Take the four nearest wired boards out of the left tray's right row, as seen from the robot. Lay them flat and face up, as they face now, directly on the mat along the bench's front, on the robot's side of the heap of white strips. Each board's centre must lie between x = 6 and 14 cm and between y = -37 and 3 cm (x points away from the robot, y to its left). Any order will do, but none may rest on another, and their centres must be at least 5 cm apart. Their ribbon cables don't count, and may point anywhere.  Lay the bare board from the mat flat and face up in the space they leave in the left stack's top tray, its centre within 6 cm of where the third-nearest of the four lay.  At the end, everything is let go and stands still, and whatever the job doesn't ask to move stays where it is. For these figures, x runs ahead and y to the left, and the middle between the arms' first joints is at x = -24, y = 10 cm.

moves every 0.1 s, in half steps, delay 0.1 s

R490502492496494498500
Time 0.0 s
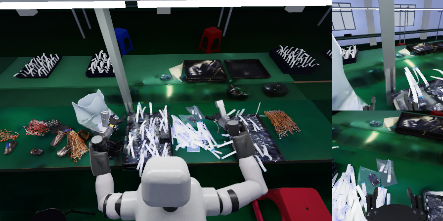C551 R582727421480558579596497526070e614719297 L417721419523525594597503475071e415746288

R480504487494490494500
R466504477489482490500
R452504466485474488500e528440506
R449502464483472485500e528430511
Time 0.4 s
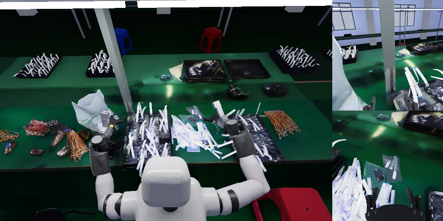C551 R578728418476562574594496534070e616716298 L417721419523525594597503475071e415746288

R450502463484470482500
R446502463485470484495
R446500463485470484495
R443500463483470485494e502450532
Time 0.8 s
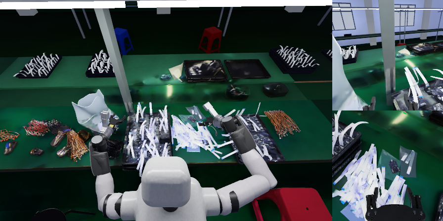C551 R567730409468574559584493554069e619705301 L417721419523525594597503475071e415746288

R443498463484470486500e498448534
R449498464486470485500
R445500466485470484500
R441502464483470485500
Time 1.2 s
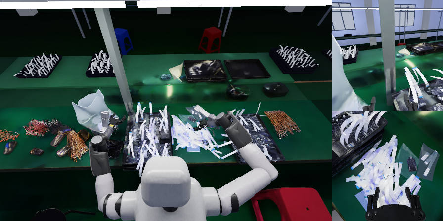C551 R553732400465585539567494574064e618695309 L417721419523525594597503475071e415746288

R444498464485470484500
R445498466485470484495
R442500466483470485495
R441502464484468486495
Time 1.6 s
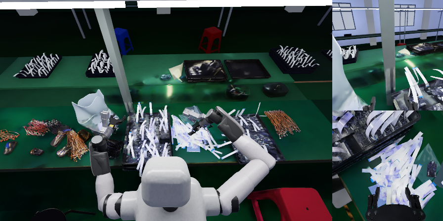C551 R542734391468593520549498587061e614685318 L417721419523525594597503475071e415746288

R441502464484468486500
R442504466483470485500e449434547
R444504467485470484500e440428548
R458502475486468483500
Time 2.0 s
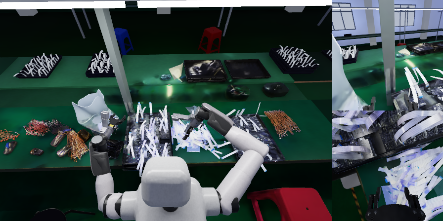C551 R530736383474597501529507596058e605676328 L417721419523525594597503475071e415746288

R462500477485468484500
R452504476486474483500
R436508470489476483500e417450537
R420512463492478484500e404452535
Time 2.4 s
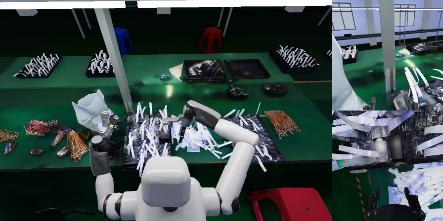C551 R522736378485598487512514598058e593667335 L417721419523525594597503475071e415746288

R419512469497480481500
R433510476498484485500
R453508482498488489500
R481504496498496494500e463478502
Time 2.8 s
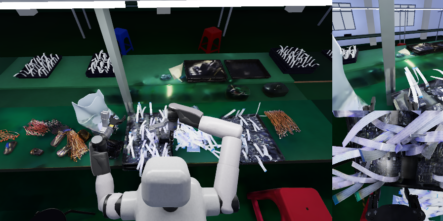C551 R506739370499598481499519598058e574660341 L417721419523525594597503475071e415746288

R493500500e482480497
R503498508
hold
hold
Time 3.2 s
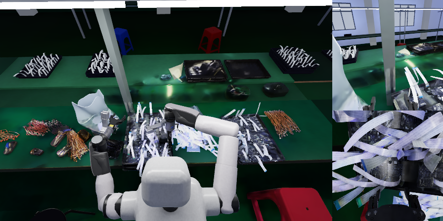C551 R504739370501598480499520598058e570658342 L417721419523525594597503475071e415746288

hold
R496504500
R490506499
R489506498
R489508498e481480496
R487508499e478476495
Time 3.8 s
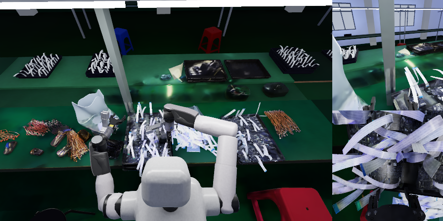C551 R503740370501598481499519598058e569658342 L417721419523525594597503475071e415746288

R493504504
R491504501
R487508499
R489508498e477478493
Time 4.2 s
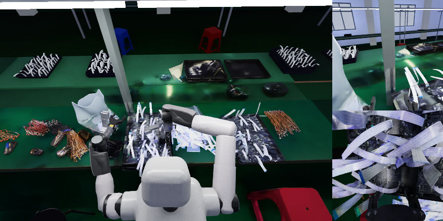C551 R501741370501598481499519598058e565655341 L417721419523525594597503475071e415746288

R488508496e474474493
R494506506
R492506503
R493510500
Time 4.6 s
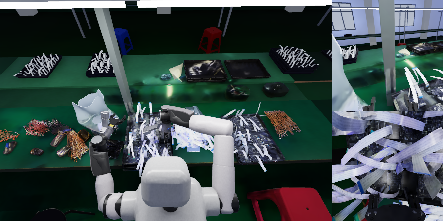C551 R498742370501598481499519598058e561652341 L417721419523525594597503475071e415746288

R492514498e485492498
R492514495e483488496
R498512501
R498512501
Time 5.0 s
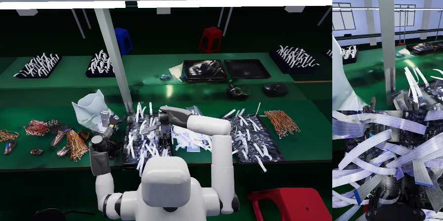C551 R497745370501598481499519598058e559652341 L417721419523525594597503475071e415746288

R497512499
R499514498
R499516498
R501514497
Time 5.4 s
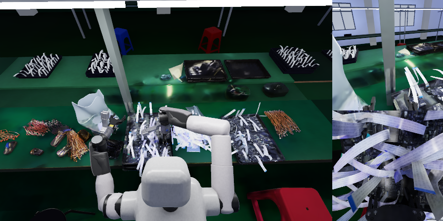C551 R497747370501598481499519598058e558653341 L417721419523525594597503475071e415746288

R500512496e494496499
R498512497e494496499
R502510499
R500508500
